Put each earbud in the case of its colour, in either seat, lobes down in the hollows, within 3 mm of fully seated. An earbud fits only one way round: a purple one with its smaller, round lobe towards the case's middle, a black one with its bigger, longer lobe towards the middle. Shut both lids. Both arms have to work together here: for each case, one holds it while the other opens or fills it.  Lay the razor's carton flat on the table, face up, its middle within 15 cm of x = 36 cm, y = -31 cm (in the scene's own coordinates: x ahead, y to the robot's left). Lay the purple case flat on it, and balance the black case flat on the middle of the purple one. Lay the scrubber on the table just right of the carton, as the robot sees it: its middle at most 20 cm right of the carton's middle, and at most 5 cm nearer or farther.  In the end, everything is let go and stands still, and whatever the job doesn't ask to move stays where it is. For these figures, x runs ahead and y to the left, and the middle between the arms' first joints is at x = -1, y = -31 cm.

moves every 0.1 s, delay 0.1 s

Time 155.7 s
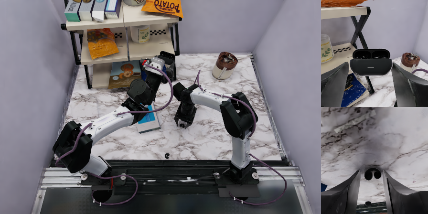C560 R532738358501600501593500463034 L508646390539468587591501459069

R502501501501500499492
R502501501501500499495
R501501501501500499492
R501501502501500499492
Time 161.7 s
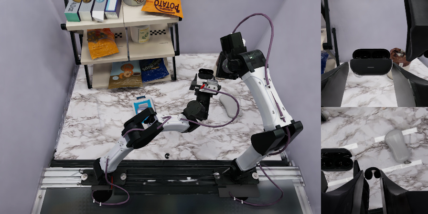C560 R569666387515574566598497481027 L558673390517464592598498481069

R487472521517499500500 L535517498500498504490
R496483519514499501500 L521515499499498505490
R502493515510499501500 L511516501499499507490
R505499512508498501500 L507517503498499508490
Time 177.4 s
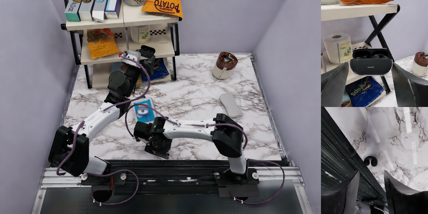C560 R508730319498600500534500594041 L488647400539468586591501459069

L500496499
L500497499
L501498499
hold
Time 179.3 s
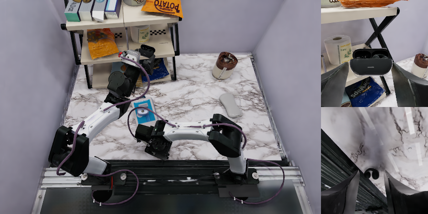C560 R507737319496600502540500592041 L488646399539467586591501459069

R508509495499500497500
R508509495499500497500
R509509495499500497500
R509509495499500497500
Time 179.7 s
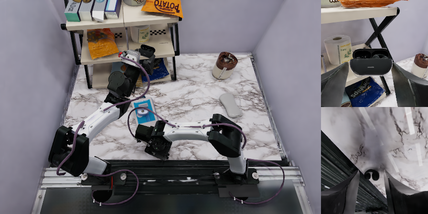C560 R507738318496600502540500592041 L488646399539467586591501459069

R508507495499500497500
R505505497
R505505497
R505505497
R505504497
R505504497
R505505497
R505505497
R505505497
R505505497
R505504497
R505505497499500498495
R505505497499500498495
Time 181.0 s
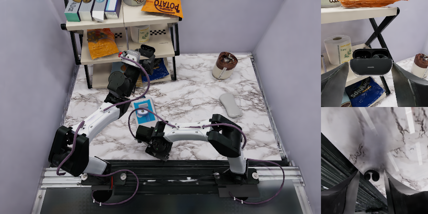C560 R508738318497600502540500592041 L488646399539467586591501459069

R505505497499500498495
R505504497499500498492
R505505497499499498495
R505504498499499498492
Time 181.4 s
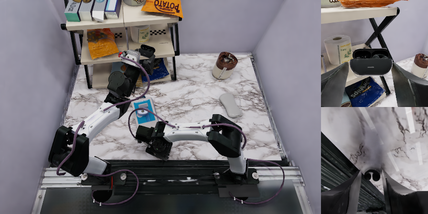C560 R508738318497600502540500592032 L488646399539467586591501459069

R504504498499499498492
R504504498499499498495
R504504498499499498492
R504504498499499498495
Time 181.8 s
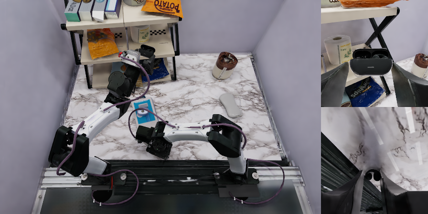C560 R508738318497600502540500592026 L488646399539467586591501459069

R504504498499499498495
R504504498499499498506
R504504498
R504504498
R504504498
R504504498
R504504498
R504504498
R504504498
R504504498
R504504498
R504504498
R504504498
R504504498
R504498498 L500503499
R504492498 L500507499
R504481498 L501513498500499499490
R502470498 L501519498
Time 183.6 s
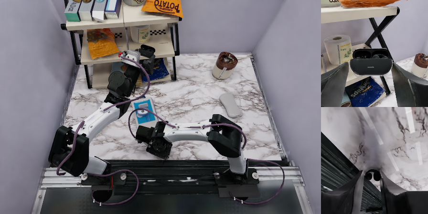C560 R509738318497600502540500592026 L488646399539467586591501459069

R508457503500502500500 L502524498499498498490
R508446509503504504500 L503526498499498498490
R509442513504506507500 L503524499499497498490
R512436517506508509500 L503526500499497498490
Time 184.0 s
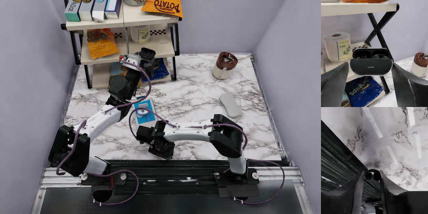C560 R513733316503600500540499592026 L489650398538466586591499460069

R516435522508511510500 L503527501499497498490
R521438523508512509500 L503527501499497498490
R517448519507510508500 L503523501
R519451519508511507500 L503522501
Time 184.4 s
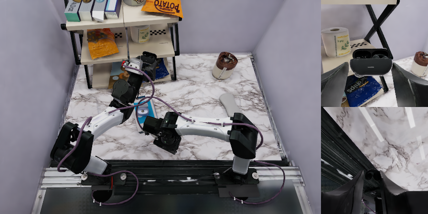C560 R519720321497600505547497588026 L490655398536466587592498461069

R522452519508512507500 L504522500499498499490
R525448522509513508500 L505526500499497499490
R521452520509512508500 L505525500499497499490
R522451521510512508500 L505525500499497499490
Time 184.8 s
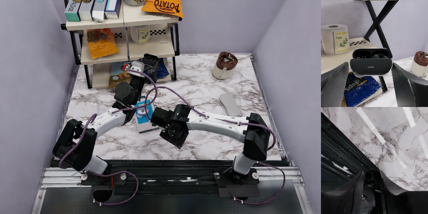C560 R525711326495599510556494583026 L492659398534466587592496462069

R522452523510512508500 L505524500499497499490
R525448527511514509500 L506524500499497499490
R519451525511512510500 L505522500499497500490
R520449525512513510500 L507523500499497500490
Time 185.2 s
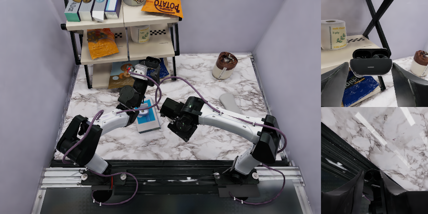C560 R533703331495599516564491576026 L494663398533465588593495463069

R521449525512513510500 L508523499499497500490
R524447529513515510500 L510525499499496500490
R521452525512512509500 L508524499498497500490
R522452525513512509500 L509523499498496500490
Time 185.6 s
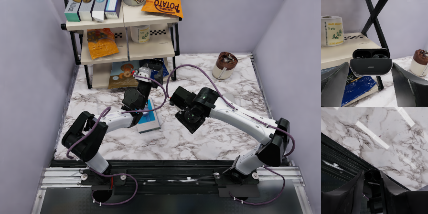C560 R538695338493597523573489567026 L498666397531465588593494465069

R523452525513512508500 L510521499499496500490
R527449530514514509500 L514522499499496500490
R523453526514512508500 L512520500499497500490
R524452525515512508500 L515515500500496500490
